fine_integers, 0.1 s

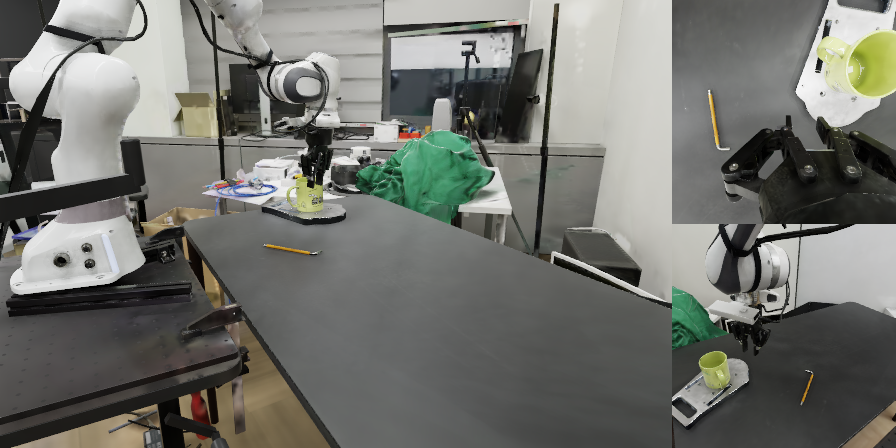R 558 222 131, -8 10 -99, 83 55 -1, 40. Camera 13 -941 413, 44 84 -30, 88 -47 -2
55824,22218,13140,-14344,-26601,-736,4004

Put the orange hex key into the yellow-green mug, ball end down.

51919,18788,12589,-14121,-26266,-1233,4019
